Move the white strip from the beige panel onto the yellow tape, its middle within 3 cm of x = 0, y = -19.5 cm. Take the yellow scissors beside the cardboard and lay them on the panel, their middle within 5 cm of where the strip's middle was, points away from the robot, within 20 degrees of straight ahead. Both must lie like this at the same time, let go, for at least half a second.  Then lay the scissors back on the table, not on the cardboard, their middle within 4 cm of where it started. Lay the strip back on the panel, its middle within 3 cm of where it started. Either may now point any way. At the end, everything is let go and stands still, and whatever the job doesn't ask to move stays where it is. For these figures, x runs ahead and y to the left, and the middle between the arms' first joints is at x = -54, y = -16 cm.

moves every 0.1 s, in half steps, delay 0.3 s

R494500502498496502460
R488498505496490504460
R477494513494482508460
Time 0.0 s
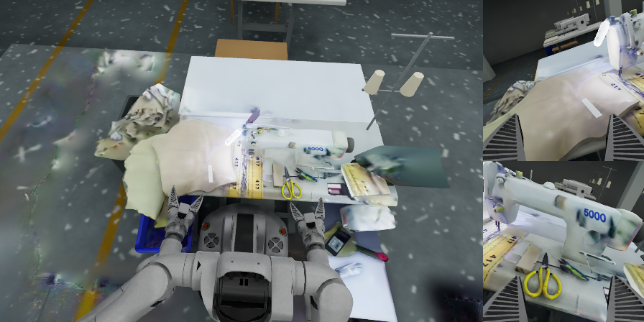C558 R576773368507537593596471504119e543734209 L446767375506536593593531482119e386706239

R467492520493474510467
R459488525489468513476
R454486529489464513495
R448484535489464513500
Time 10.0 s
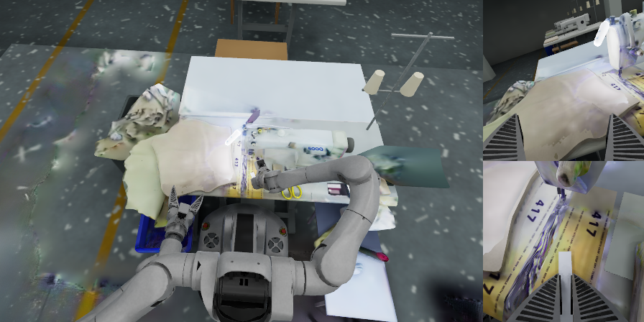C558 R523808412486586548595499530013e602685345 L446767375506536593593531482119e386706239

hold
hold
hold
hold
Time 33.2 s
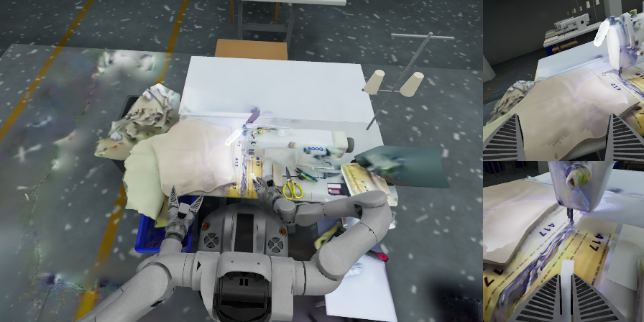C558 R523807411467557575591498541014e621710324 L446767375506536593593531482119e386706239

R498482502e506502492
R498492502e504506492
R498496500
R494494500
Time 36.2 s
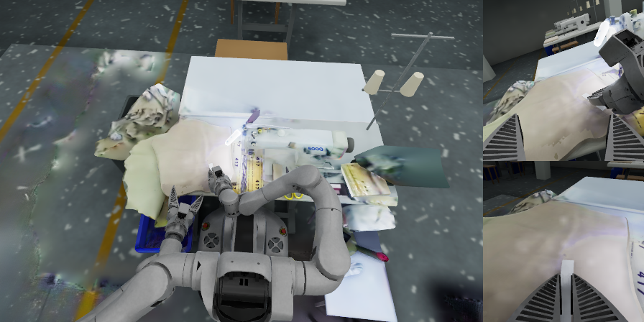C558 R466798419470556578593499536014e570711353 L446767375506536593593531482119e386706239

R494502504
R498502504
R504504504498502500514
R506504502498502500513e490488503
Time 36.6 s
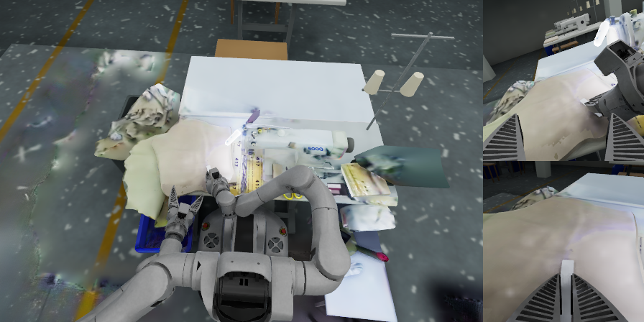C558 R463801418470556577593499536014e566711354 L446767375506536593593531482119e386706239

R506504502500502498508e490488503
R502498504
R504498504
R504500502
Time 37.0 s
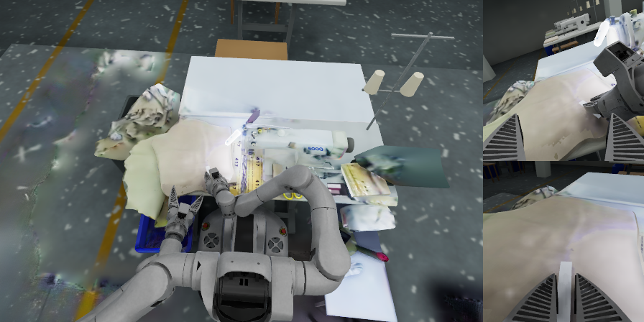C558 R463801418470557577593500536025e565710354 L446767375506536593593531482119e386706239

hold
hold
hold
hold
hold
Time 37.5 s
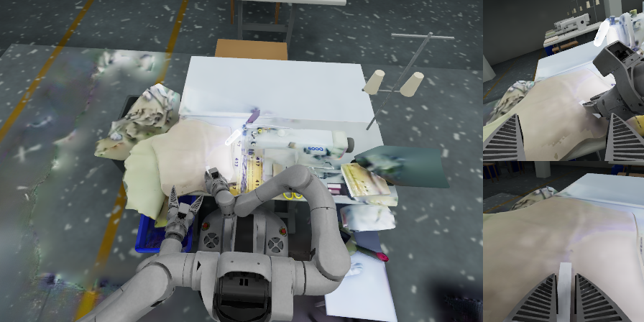C558 R464801418471556577593499536025e564710354 L446767375506536593593531482119e386706239

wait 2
R500488500500500500536
R500476498500500500536
R505452486500500502520
R508434471e501428512
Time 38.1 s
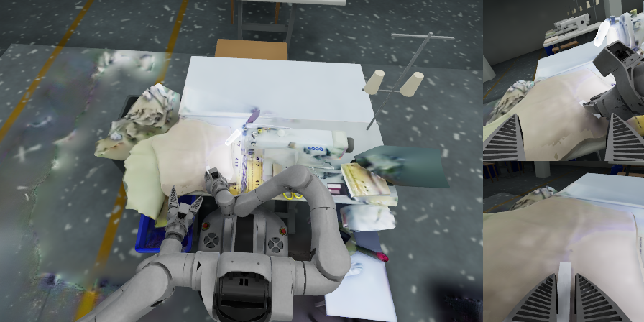C558 R464801418471557577593499536040e564708354 L446767375506536593593531482119e386706239

R512434463e487410511
R510436459
R504456468
R503472478e476446499
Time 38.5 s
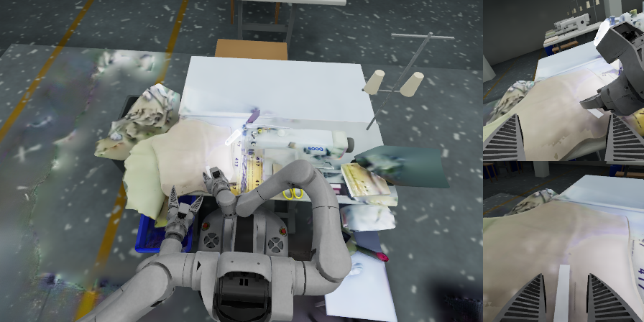C558 R466791413471557577594500535059e564699356 L446767375506536593593531482119e386706239

R501488488e480466499
R492490494
R496498498
hold
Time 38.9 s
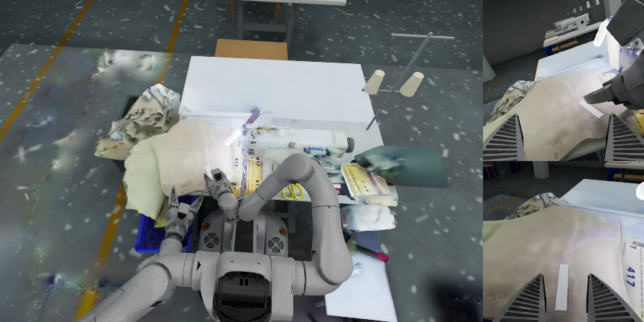C558 R468785408471556577594499535059e561688356 L446767375506536593593531482119e386706239

hold
hold
hold
hold
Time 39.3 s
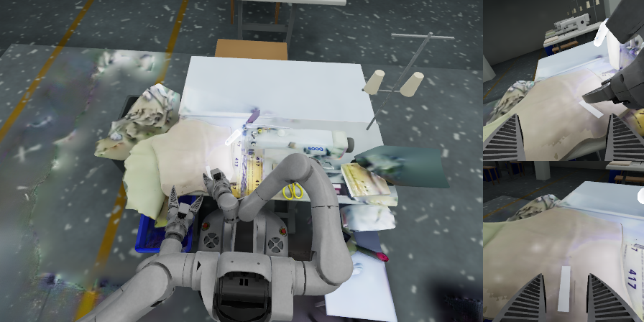C558 R467785408471556577593500535059e561687356 L446767375506536593593531482119e386706239

hold
hold
hold
hold
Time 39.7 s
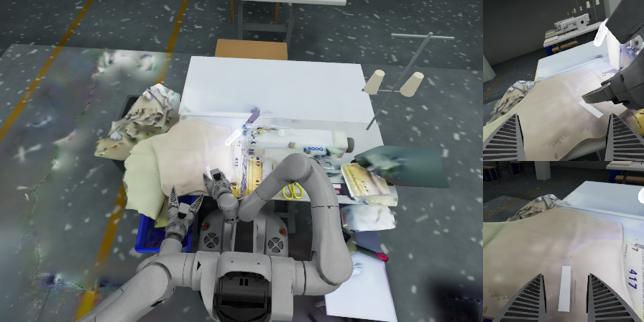C558 R467785408471556577593500536059e561687356 L446767375506536593593531482119e386706239

hold
hold
hold
hold
